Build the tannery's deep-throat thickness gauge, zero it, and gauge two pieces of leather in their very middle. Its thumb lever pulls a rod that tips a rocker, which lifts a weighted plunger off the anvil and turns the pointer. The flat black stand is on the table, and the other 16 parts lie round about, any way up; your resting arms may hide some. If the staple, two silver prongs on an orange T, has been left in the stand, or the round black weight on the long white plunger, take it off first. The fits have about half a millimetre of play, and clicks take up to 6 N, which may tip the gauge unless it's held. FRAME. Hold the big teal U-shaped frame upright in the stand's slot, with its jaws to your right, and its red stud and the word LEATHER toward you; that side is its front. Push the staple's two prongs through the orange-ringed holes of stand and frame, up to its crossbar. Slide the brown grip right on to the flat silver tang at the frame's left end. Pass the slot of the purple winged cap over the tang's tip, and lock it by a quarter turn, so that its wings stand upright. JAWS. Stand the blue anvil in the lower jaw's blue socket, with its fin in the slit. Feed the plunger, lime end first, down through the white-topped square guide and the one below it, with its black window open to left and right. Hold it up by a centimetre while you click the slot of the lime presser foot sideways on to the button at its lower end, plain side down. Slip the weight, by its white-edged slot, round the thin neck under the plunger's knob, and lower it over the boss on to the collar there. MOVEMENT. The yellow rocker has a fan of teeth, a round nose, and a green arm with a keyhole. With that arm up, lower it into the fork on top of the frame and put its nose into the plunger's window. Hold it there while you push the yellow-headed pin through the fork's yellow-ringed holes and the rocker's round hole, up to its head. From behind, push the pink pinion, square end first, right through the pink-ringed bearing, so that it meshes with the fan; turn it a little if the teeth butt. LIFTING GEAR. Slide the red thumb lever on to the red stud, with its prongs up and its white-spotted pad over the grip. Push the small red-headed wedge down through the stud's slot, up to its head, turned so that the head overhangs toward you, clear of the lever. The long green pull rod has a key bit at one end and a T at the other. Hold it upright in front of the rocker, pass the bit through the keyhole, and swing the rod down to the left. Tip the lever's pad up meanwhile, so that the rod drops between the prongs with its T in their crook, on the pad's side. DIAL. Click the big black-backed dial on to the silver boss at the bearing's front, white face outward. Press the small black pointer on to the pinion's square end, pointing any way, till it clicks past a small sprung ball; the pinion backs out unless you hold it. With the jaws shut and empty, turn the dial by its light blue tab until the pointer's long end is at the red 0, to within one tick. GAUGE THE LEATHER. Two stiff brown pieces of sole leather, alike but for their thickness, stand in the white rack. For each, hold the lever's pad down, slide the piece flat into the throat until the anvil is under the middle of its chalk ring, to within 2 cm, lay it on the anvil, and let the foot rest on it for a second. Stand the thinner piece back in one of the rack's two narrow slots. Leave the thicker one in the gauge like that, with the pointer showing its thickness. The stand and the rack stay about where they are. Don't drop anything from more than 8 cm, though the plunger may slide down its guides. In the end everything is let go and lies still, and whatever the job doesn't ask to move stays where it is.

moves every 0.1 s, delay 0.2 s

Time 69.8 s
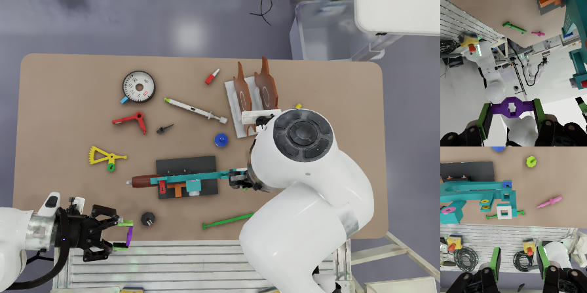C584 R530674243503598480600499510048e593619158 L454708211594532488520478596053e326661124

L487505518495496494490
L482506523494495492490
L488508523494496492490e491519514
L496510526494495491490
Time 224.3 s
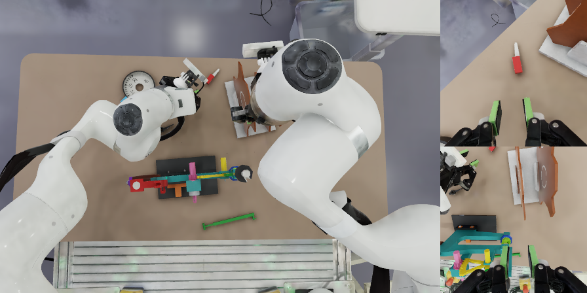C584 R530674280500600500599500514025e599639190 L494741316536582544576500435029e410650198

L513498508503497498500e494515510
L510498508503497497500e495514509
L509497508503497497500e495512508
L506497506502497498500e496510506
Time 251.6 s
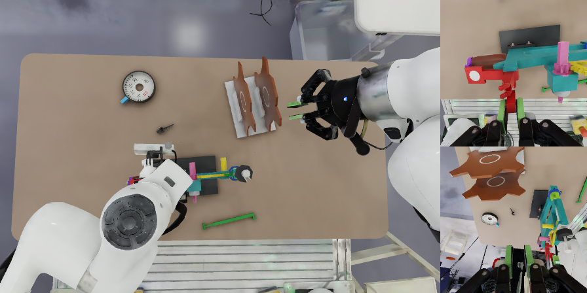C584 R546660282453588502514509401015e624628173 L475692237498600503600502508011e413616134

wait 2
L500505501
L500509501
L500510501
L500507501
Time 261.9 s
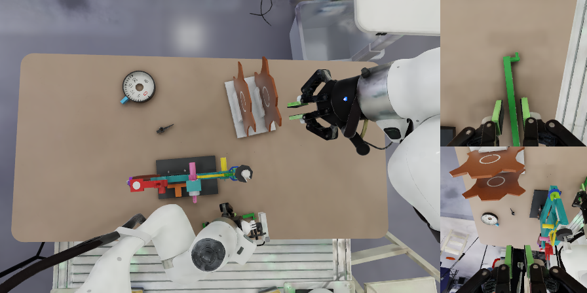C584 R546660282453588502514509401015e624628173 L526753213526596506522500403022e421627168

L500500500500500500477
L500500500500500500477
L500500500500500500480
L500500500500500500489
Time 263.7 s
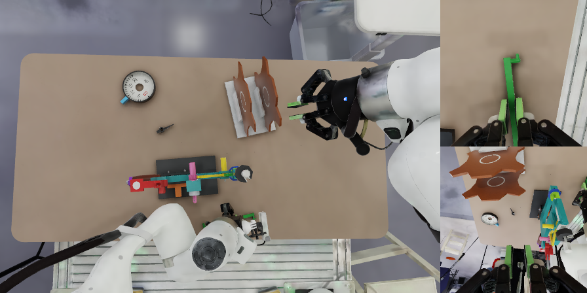C584 R546660282452588502514510401016e624628173 L526753213526596506522500403008e421627168

R491500496501497513500 L496465500
R493500496501498510500 L497474500
R492500496501498509500 L496475499
R489499495502498510500 L496472499
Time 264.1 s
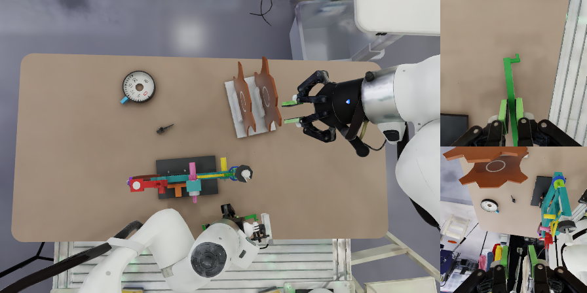C584 R543660281440580501515512402024e629629171 L525741214526596507523501403008e418623161

R489500494502498513500 L494463501
R495501496501498508500 L496475499
R494499495501498508500 L497479498
R490496495501498510500 L496475500
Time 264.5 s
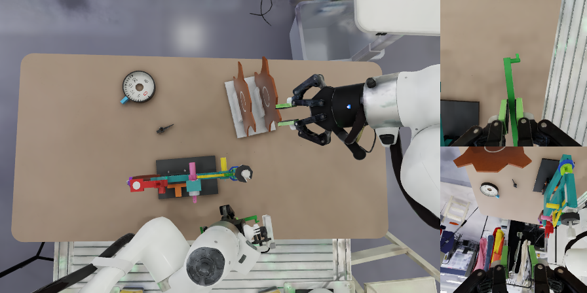C584 R539660279428570501516517403024e636631171 L524727214526596507523501403008e416619150

R489499494501498513500 L494462501
R495501496501498509500 L497474497
R492498495502498510500 L497480499
R488496494502497513500 L496476502
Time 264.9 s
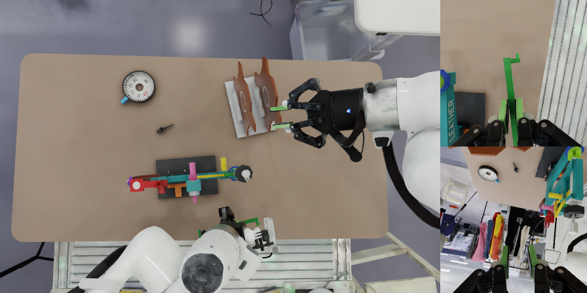C584 R536660278419559499516520403024e642636172 L523715214526596507523501403008e415617142

R490500494502497513500 L496472501
R491501495502497514500 L497478497499496500492
R486497493502497517500 L498489499497491499492
R483501492502496520500 L497486502496487498492
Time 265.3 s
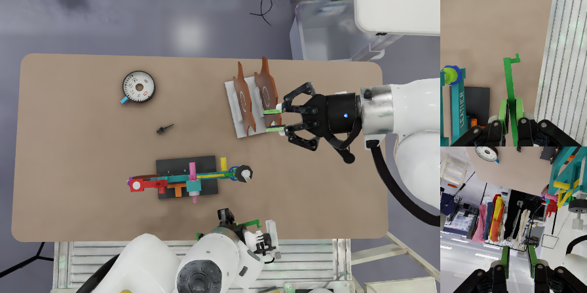C584 R532660276411546497516525404024e648642174 L522707214526596507524500403008e415616136

R485506493503496520500 L497481500496485498492
R488506494503496519500 L497479498496483498492
R489506494503497519500e517553519 L497479499495482498492
R490507495502497519500e513555519 L497478500495483498492
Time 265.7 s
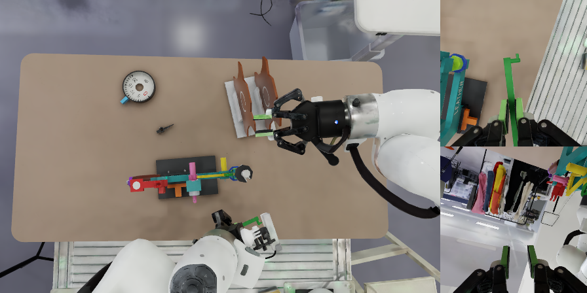C584 R525662273402518493513532406024e657659181 L521699214528596508546494412008e415616131

R491508496502497518500 L497478501495483498492
R493505497503497514500 L497479500494482497492
R494500498502498511500 L497479500494482496492
R491498497501499506500 L496479501495483496492
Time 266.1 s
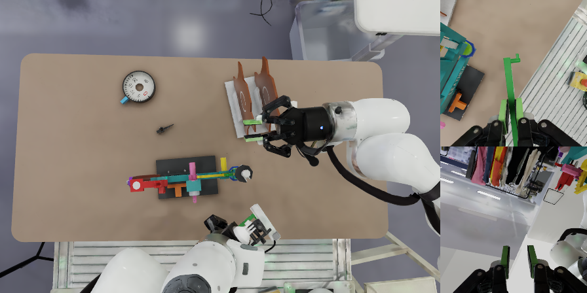C584 R521666272401493488509537408024e660677188 L520690215529595508568485428008e415616127

R488498498501500503500 L496479502495483497492
R491496498 L497479503494483496492
R498496500e499491499 L497479505494483496492
R504497500e501489497 L496480506494483496492
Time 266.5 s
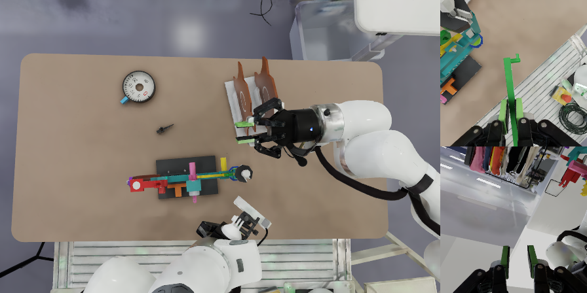C584 R516666271402488487507539408024e659682190 L518681216533594509583476450008e415617123

R503498499 L496481506494483496492
R501497499 L495481509494483495492
R501498500 L495483511494483494492
R501498500 L495484513493484494492
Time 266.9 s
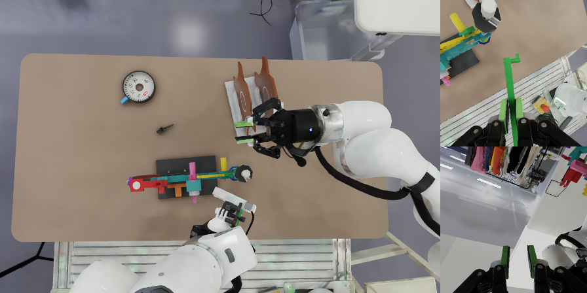C584 R517666271402488487507539408024e659680190 L517672220537592511591466476008e415617122

R501498500 L495486514493484494492
Re499491498 L495488518493484494492
Re499491498 L496491518493484494492
L497494520493484493492
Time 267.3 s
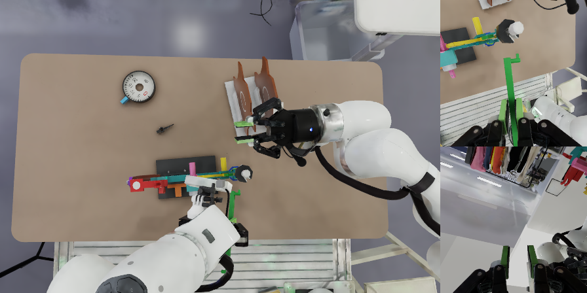C584 R517665271402487487507539408024e659680190 L514666226543590512590457503008e415617122

L497496521493484493492
L497498522493485493492
L497500522493485492492
L497501522493485491492
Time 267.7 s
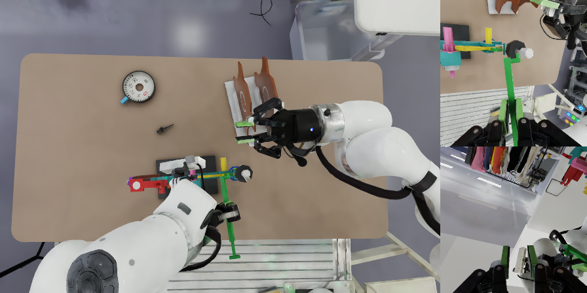C584 R517665271402487487507539408024e659679190 L513664234548587514583450526008e415616125

L497504522493485492492
L498505521493485492492
L498505522492486491492
L497507522492486490492
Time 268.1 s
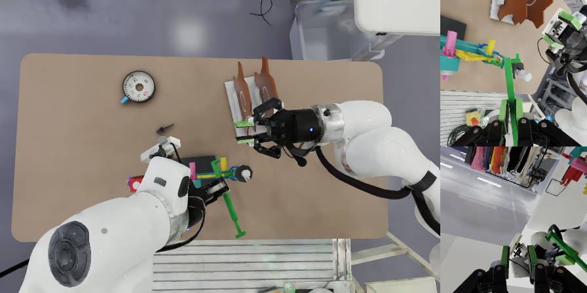C584 R517665271402488487507539408024e659679190 L511664244555582517565445552008e414616130

Re499494499 L497507522492486490492
Re499493499 L497508521492486490492
L498507521492487490492
L497508522492487490492
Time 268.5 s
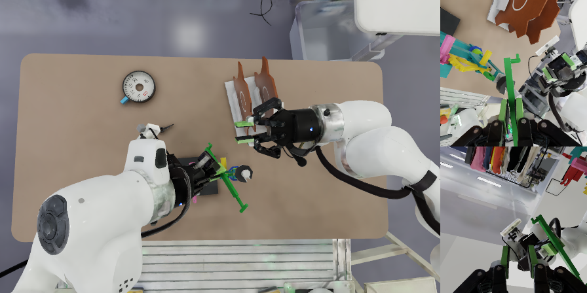C584 R517665271402487487507539408024e659678190 L509667253563575520544444571008e413616135

L498508522492487490492
L498507522492487489492
L498506520492488489492
L498505513495493493492
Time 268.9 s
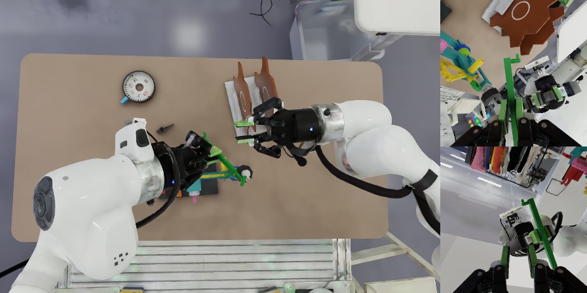C584 R517665271402487487507539408024e658677189 L508670263569568525520449584008e412616140

L499504510496495495492
L500502510496494494492
L499503512496495493492
L499503508497497495492
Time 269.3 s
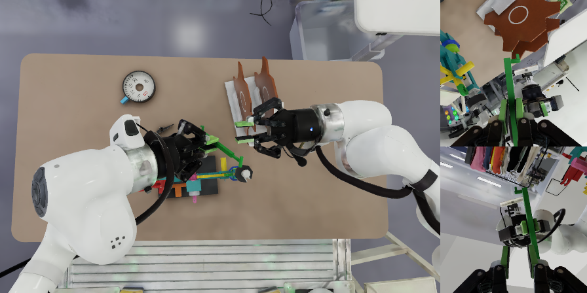C584 R517665271402487487507539408024e659677189 L507671268573563527506454589008e411616144

L499501506498497497492
L500501506498497497492
L500503507497497496492
L500503506498497496492
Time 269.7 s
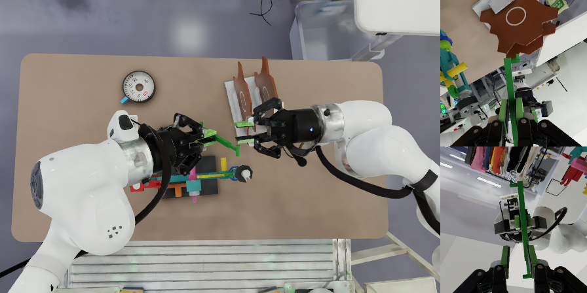C584 R517665271402487487507539408024e659677189 L506672271575560529499458591008e410617146

L500501506499498497492
L501500504499498497492
L501501503
hold
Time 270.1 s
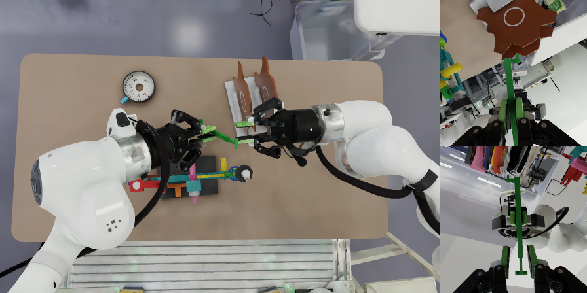C584 R517665271402487487507539408024e659677189 L506673273576557530494460592008e410617148

hold
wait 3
R492499499
R486498498
R486498499
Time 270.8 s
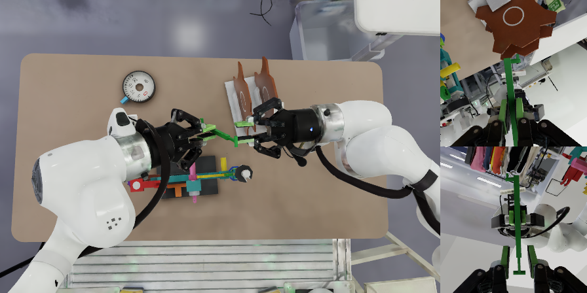C584 R517665271402487487507539408024e658677190 L506673274577556530493461592008e410617149

R489498500
R494498500
R492498500500500499500
R491497500
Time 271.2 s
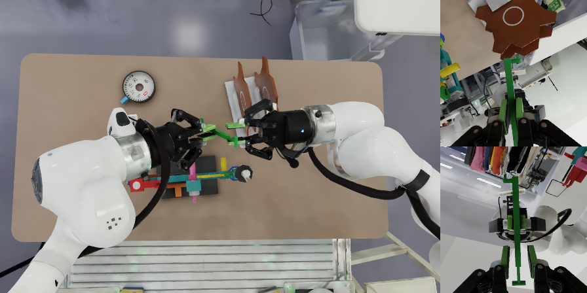C584 R512665270402488487507539408024e656676191 L506673274577556530493461592008e410617149

R492497500
R493497500
R493499501
R495499501
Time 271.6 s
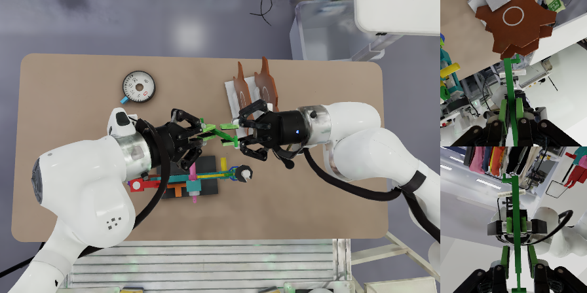C584 R509665269401489487508539408024e654675192 L506673274577556530493461592008e410617149

R498499501
R501499501500500501476
R501499501500500501476
R500499501500500501480
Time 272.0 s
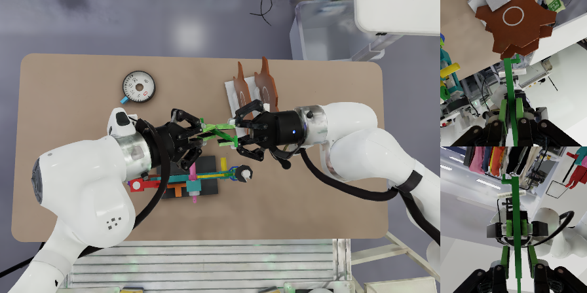C584 R508664269401489487507539408020e654675193 L506673274577556530493461592008e410617149

R500499500500500500489
R500499500500500500491
R500499500500500500491
R500499500500500500491
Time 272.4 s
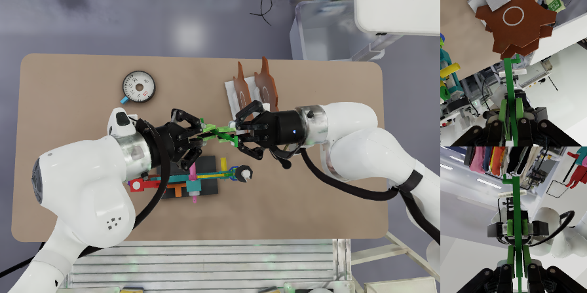C584 R508664270401489488507539408009e654675193 L506673274577556530493461592008e410617149

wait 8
L499501500499500501514
L499501500499500501511
L500501500500500500510
R500502501
R500502501
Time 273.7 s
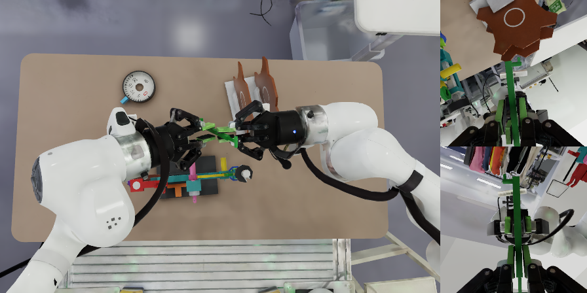C584 R508664269402488487507539408009e654676193 L506673274577557530493461592017e410617149

hold
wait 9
L492494497
L485489494
L483487491500503503500
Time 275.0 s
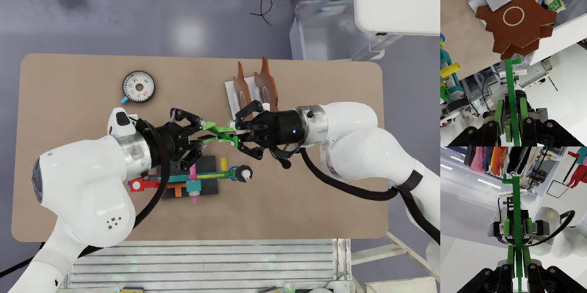C584 R508664270401489487507539408009e654675193 L506673274577556530493461592018e410617148

L487490491500505505500
L490492494500508508500
L489491494501511511500
L489489492501513513500
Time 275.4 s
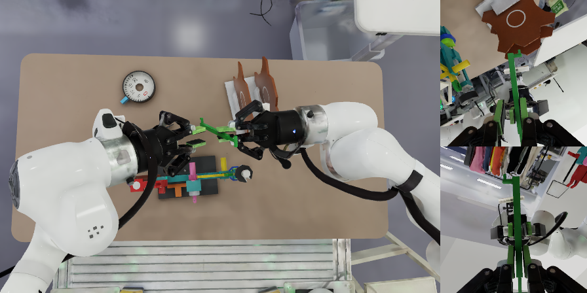C584 R508664270401489487507539408009e654675193 L499668270574562526502460591018e410616143

L489489491501513513500
L490490491501513513500
L490490491501513514500
L490490490501513514500
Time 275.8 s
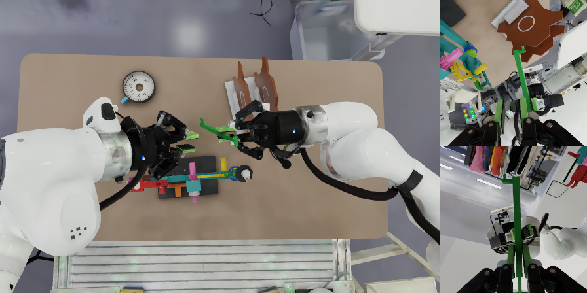C584 R508664270401489487507539408009e654675193 L495664266565575514527460588018e409616145

L490491489501513514500
L489493488501513514500
L489494488501513514500
L488495489501513514500
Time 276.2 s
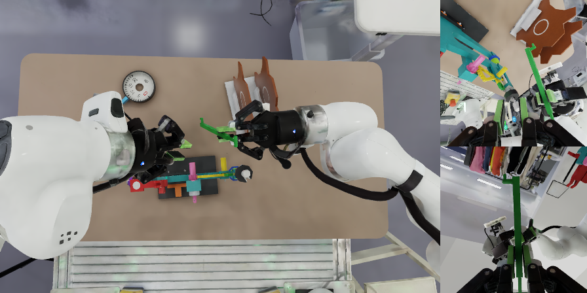C584 R508664270401489487507539408009e654675193 L490661260549587505551467579018e408617148

L488496489501514514500
L489497488501514514500
L489497488501513514500
L488498488502512514500
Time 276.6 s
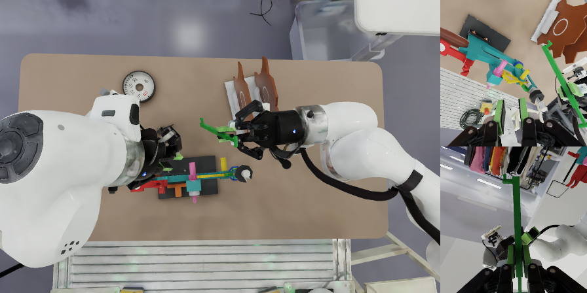C584 R508664270401489487507539408009e654675193 L485659256532595500569477568018e408618152

L488498487502513514500
L487500487502513514500
L488501488502513514500
L488504489502513514500
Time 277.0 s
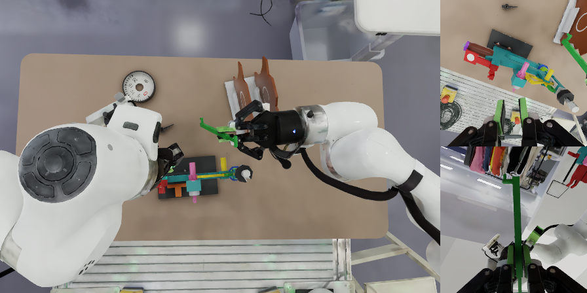C584 R508664270401489487507539408009e654675193 L479659249508600499586494551018e410618153

L489506489502512514500
L489508489502512514500
L489510490503513514500
L490512491503513514500
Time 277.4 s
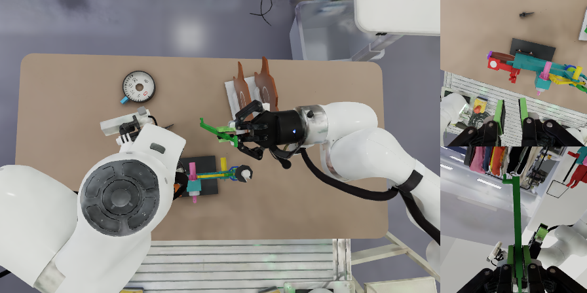C584 R508664270401489487507539408009e654675193 L474661245487599502593511535018e411618151

L491513491504512514500
L492515493504512514500
L492515494504512515500
R501495495498500498491 L493516495504512514500
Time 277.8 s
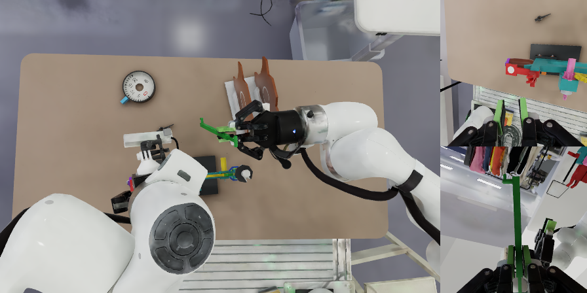C584 R508664270401489487507539408009e654675193 L470666241468594512594530519018e413617146

R502489490496501495491 L494517496504513514500
R503482481494502490491 L493517496505513514500
R504479475492503488491 L495517495506512514500
R505483469491503487491 L495516496505512513500
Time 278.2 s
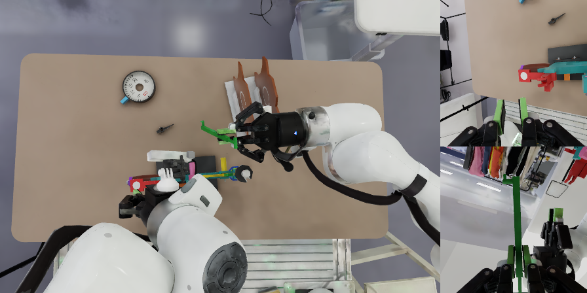C584 R508661267401493488509535407009e654670190 L468672239453585523588546506018e414617140

R506489467491503487491 L495515497505511512500
R506495475494502491491 L497511499503507508500
R505501474494502491491 L498511498503508508500
R505506470492502490491 L497512500504509509500
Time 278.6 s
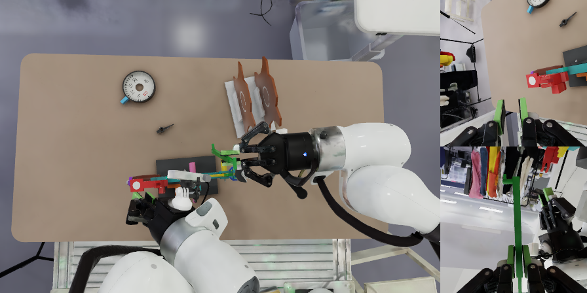C584 R509655255401510492510522403009e656653177 L466678237444574538578562497018e415616133

R505507471494502489491 L497512498504508508500
R506511475494502489491e501482473 L497513496505509509500
R505520477492502489491e500487478 L497513499506511511500
R503518483495501492491 L498513498504507508500
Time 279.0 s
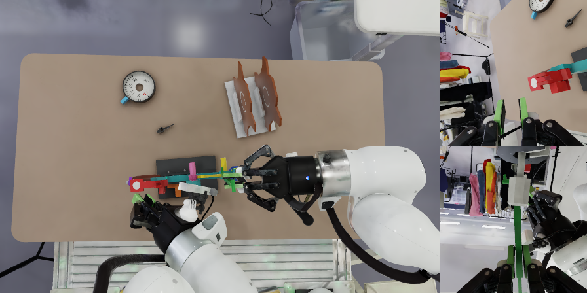C584 R511657245403523493510511401009e656643166 L465682236440564548569571492018e415616128

R503514490497502494491 L498513497505507507500
R502516494496502494491 L498510502506511510500
R501516502497501495491 L496520497508514513500
R500506512 L496521494508513512500
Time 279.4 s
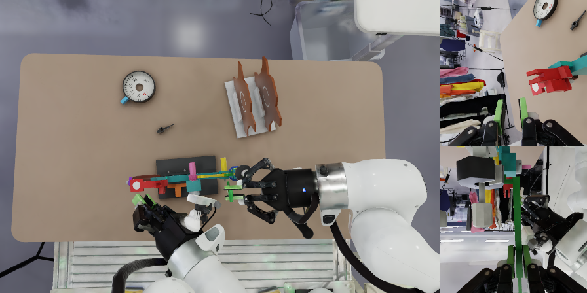C584 R512664239406533492509502400009e655639160 L464687236440552561558581489018e416617123

R500498512 L497516498508512511500
R499501503 L497517499509512511500
R500501498 L497519498509513511500
L497518497509514510500
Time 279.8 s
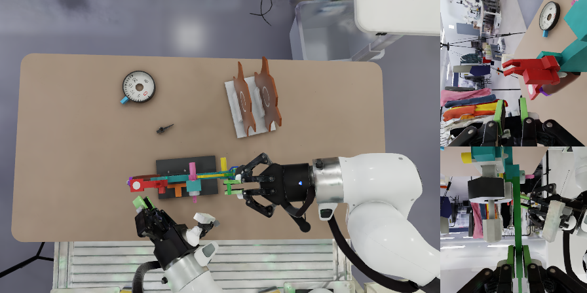C584 R512667242407536492509499400009e653637161 L462695235446530579538592491018e416618116

L497516499509513509500
L497515499508511508500
L498510500505507505500
L499508502504506504500
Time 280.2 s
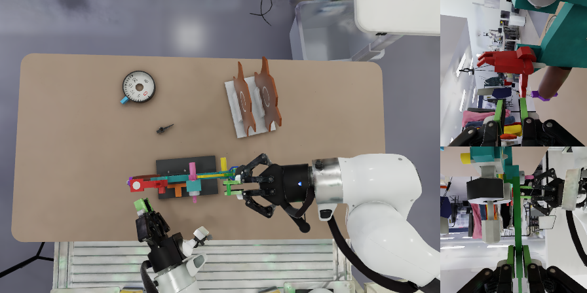C584 R512667241407536492509500400009e653637161 L461702233460512591523597497018e417619113

L500507503504506504500
L498509501503505503500
L497505503
L499501506
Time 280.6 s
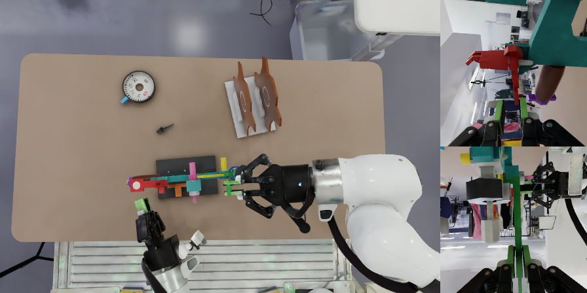C584 R512667241407536492508500400009e653637161 L460705234467505594518598501018e418619113

L498502508
L497504508
L499503505
L500501502
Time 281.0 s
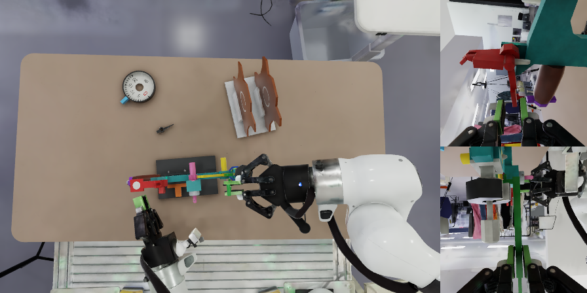C584 R512667241407536492508500400009e653637161 L460706236467505594518598501018e419619115

hold
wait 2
R500500503 L498501508
R499500505 L495502516
R499501506 L493503521
